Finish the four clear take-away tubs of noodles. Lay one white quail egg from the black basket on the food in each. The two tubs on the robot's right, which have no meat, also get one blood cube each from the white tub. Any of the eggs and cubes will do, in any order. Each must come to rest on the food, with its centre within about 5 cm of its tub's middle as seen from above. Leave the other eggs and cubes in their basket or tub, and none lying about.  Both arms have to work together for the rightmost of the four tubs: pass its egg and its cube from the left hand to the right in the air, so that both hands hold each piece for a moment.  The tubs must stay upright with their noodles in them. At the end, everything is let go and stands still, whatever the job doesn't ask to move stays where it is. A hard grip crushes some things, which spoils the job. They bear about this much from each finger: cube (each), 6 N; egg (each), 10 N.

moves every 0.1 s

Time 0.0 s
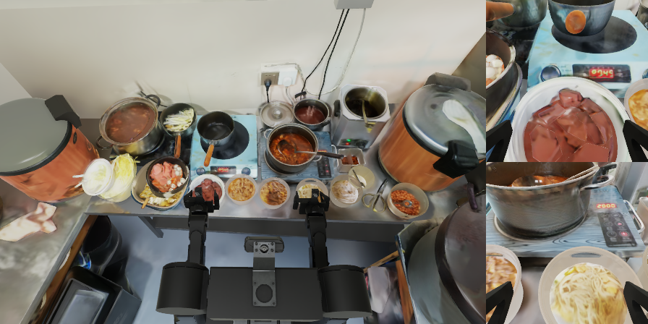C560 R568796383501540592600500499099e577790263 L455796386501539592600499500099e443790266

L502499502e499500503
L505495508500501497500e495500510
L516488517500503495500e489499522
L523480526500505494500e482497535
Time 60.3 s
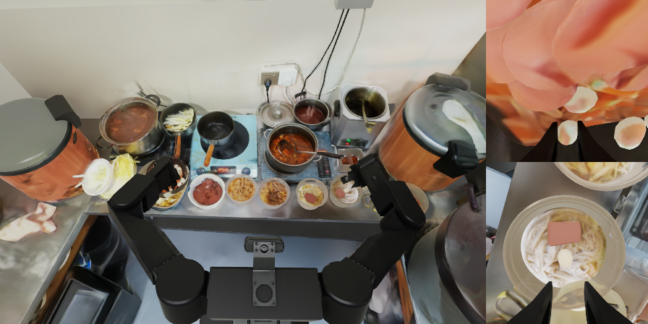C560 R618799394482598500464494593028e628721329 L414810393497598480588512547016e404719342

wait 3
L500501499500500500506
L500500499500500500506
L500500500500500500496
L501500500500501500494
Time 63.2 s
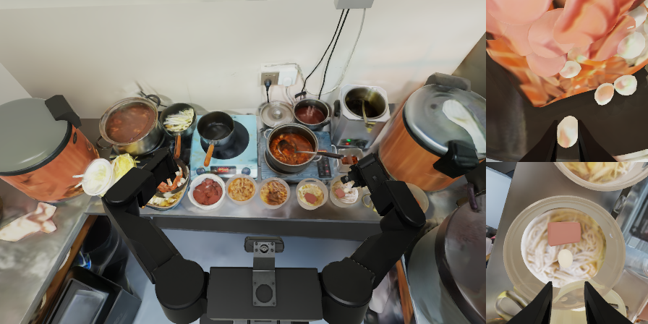C560 R618799393482598500464494593028e628721329 L416797396498598480588511546017e402711342

L499499501
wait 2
L503489503501501499500
L506479504502503498500
L528478504504505497500
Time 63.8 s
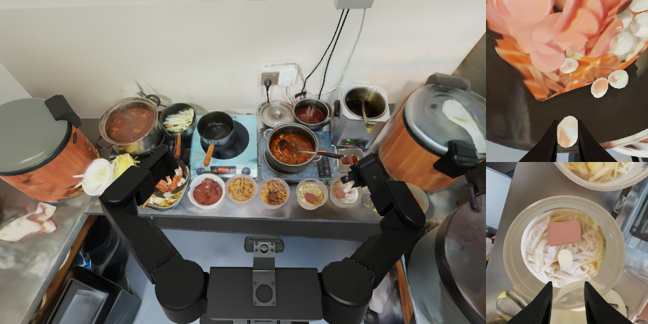C560 R618799393482598500464494593028e628721329 L416792397498598481588510546017e402709342

L551485501503506497500
L572490499502509496500e517496515
L583489503503510495500
L586490504503511495500
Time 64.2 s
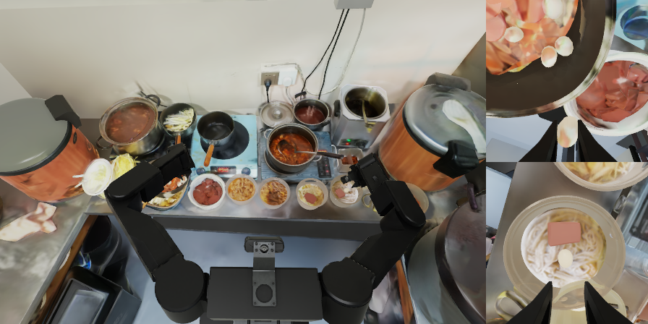C560 R618799393482598500464494593028e628721329 L437788397498599485591508540017e407707346

L583498499502509495500
L580505498501507495500
L581512496500507495500
L580520495500506496500
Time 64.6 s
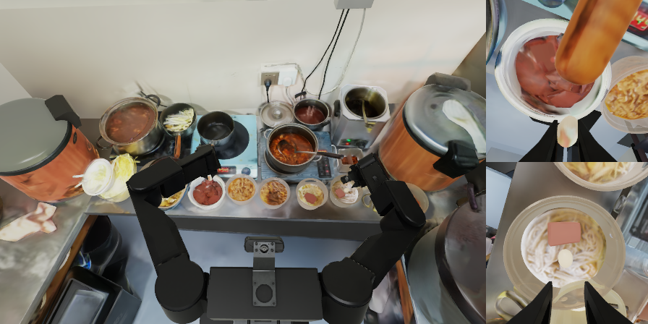C560 R618799393482598500464494593028e628721329 L465789397499599489594504533017e421712354

L577523495500504496500
L571528495499503496500
L566531496498502496500
L546536496498501497500
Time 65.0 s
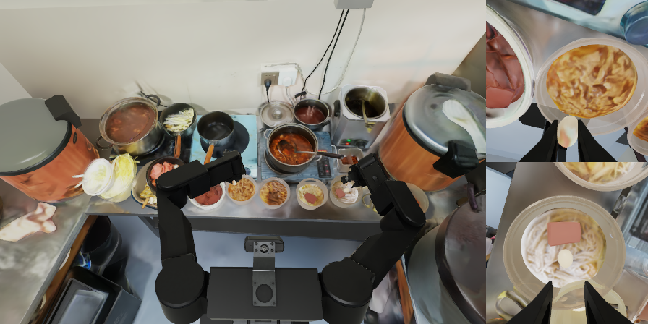C560 R618799393482598500464494593028e628721329 L490800396502600490596501528017e438722358

L529540496
L511540495
L504537496
L507521496
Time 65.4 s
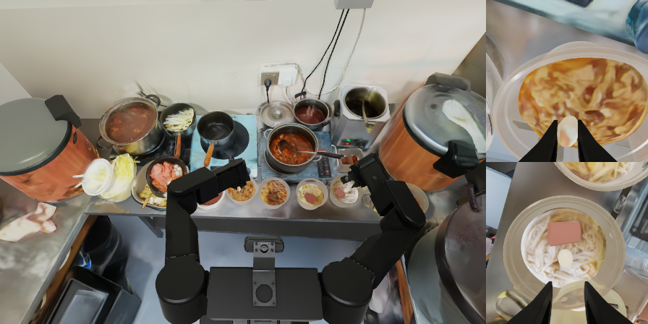C560 R618799393482598500464494593028e628721329 L492813395501599489596502529017e445730358

L510508496
L511501498
L511501498
L508501497500500498509
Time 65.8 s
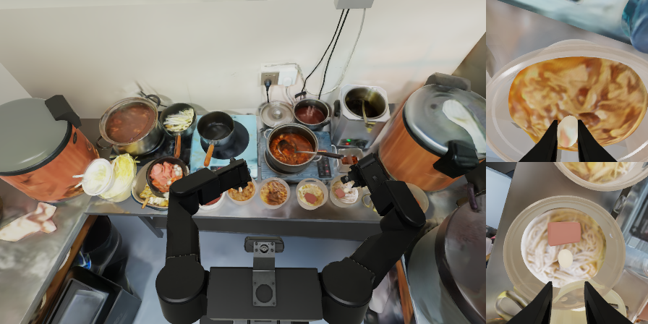C560 R618799393482598500464494593028e628721329 L494814395503599489596500529018e446732357

L504502497500500499509
L501501497499500500506
hold
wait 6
L500487502
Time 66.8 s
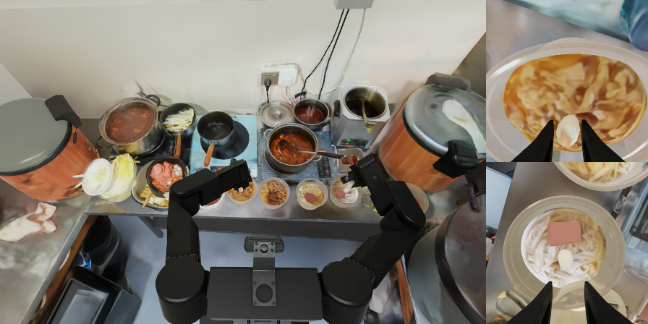C560 R618799393482598500464494593028e628721329 L494814395503599488595500530024e445731357

L500474502501501499500
L487458506504502497500
L468450507504502497500
L442456506504501497500
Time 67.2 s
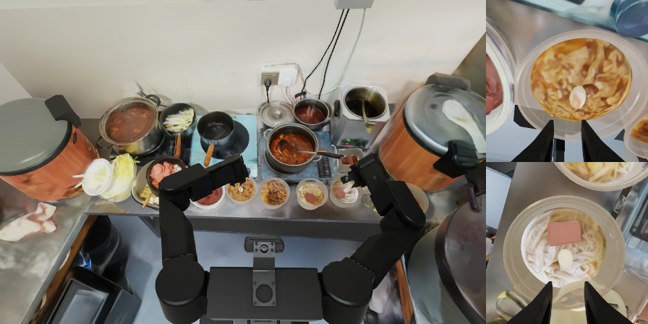C560 R618799393482598500464494593028e628721329 L488800396505600492596497527024e435724357

L435462505504501497500
L431470499503501497500
L431472499504502497500
L429477499504502497500
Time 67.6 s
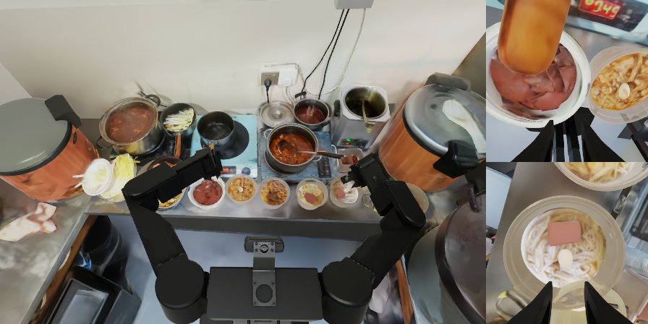C560 R618799393482598500464494593028e628721329 L463788397511599496597490523024e412714348

L426484500504501498500
L423495498503500499500
L421502498503500499500
L421509500503499499500
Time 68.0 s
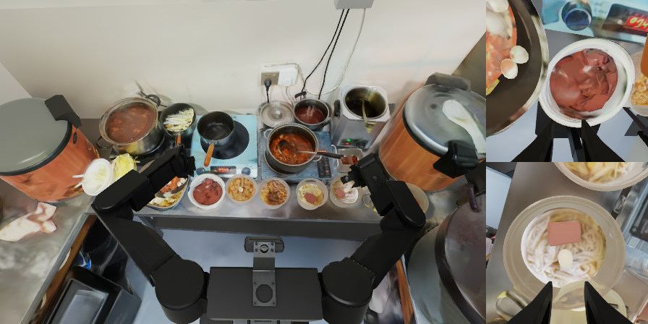C560 R618799393482598500464494593028e628721329 L437785398517598501597483516024e396709336

L419515500502497499500
L448531499500497500500e490516485
L474540502500496501500e503524499
L499535502
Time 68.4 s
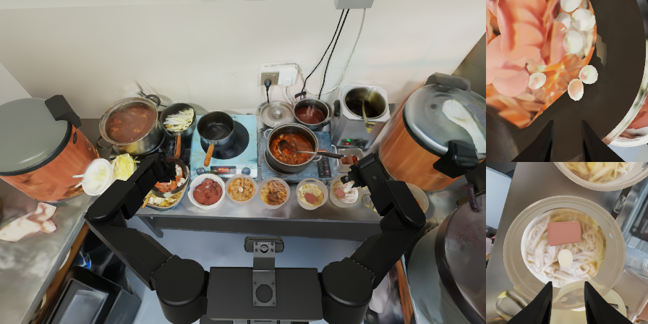C560 R618799393482598500464494593028e628721329 L420797398517599502597483517024e392713331

L506522504
L503516504
L499517501
L499512499
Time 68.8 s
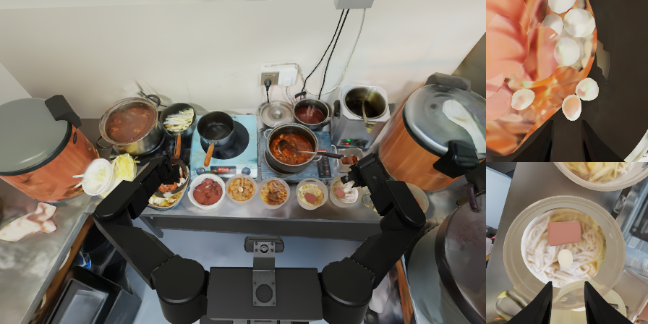C560 R618799393482598500464494593028e628721329 L422804399517599502597483517024e394717333

L500505500
L498500501
L498500501
hold
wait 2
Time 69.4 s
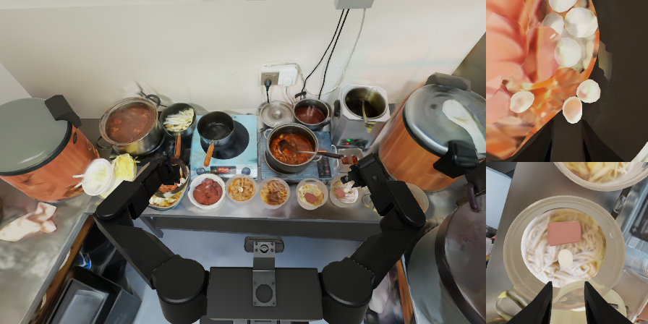C560 R618799393482598500464494593028e628721329 L422804399517598503597483517024e395718333

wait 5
L501501501
L502501501
L504501501
L506501501500500499500
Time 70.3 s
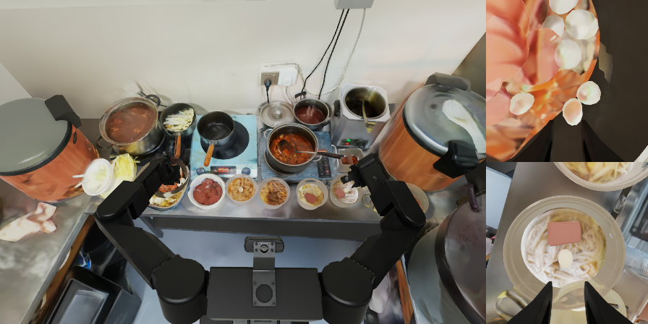C560 R618799393482598500464494593028e628721329 L422805400517598503597483517024e395718333

L505501501
L503501500
L502500500
L502500500
L502500500
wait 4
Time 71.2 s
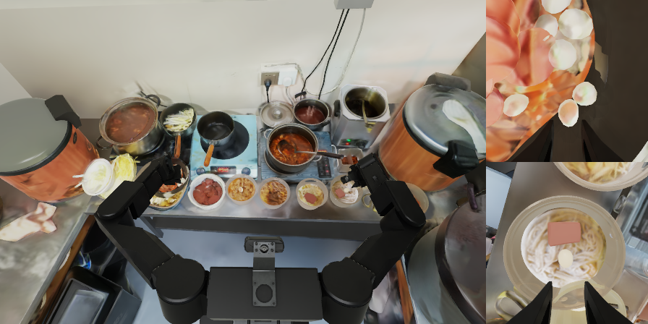C560 R618799393482598500464494593028e628721329 L423805400518598503597482517024e395719334

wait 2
L501502501
L502505500
L501507500
L501508499
L500508500
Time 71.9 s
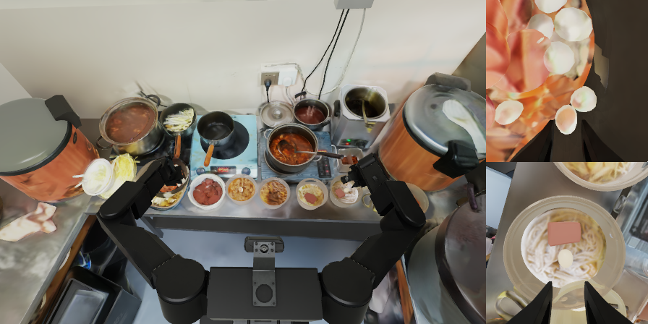C560 R618799393482598500464494593028e628721329 L424807400518598503597482517024e396720334

L500508500
L500508500
L500508500
L499505500
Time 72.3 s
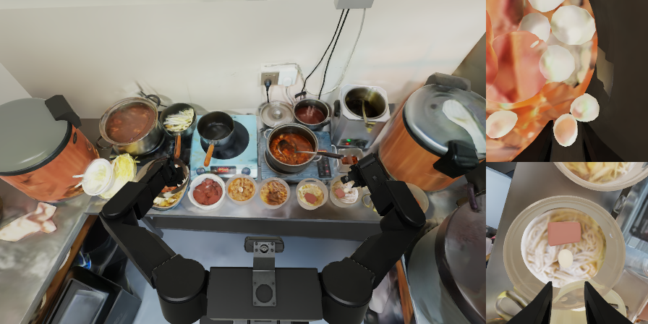C560 R618799393482598500464494593028e628721329 L424810400518598503597482517024e397722335

L499502500
L499501500500500499493
L499500500500500499493
L498501499
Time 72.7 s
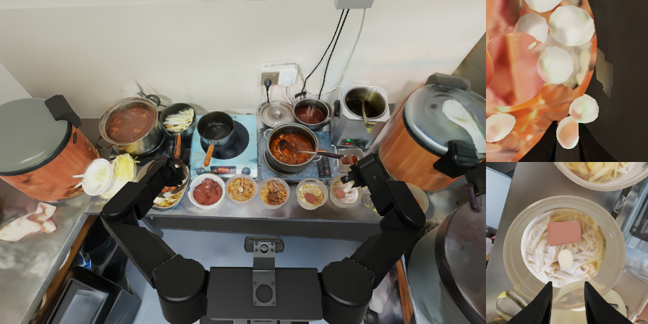C560 R618799393482598500464494593028e628721329 L425810400519598503597481517017e398722335

L498500499
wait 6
L500500500500500500505
L499500500500500500505
L499500500500500500496
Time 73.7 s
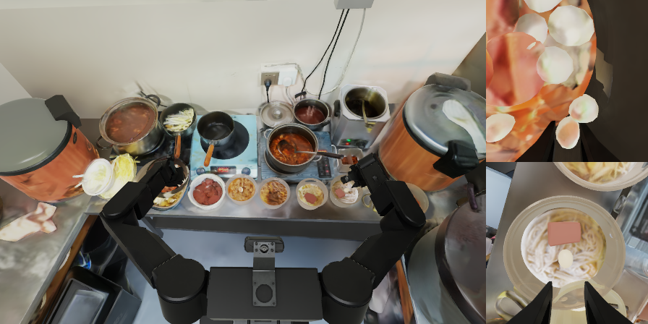C560 R618799393482598500464494593028e628721329 L425810400519598503597481517020e398722335

L500501500500500500495
hold
hold
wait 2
L499500500500500500505
